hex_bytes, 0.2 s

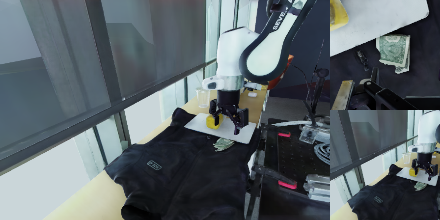R 205 341 529, 2 100 0, 54 -1 -84, 89. Camera 444, -4 41 91, 100 9 0

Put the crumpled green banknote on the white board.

7FB7EA84480680D7BF000
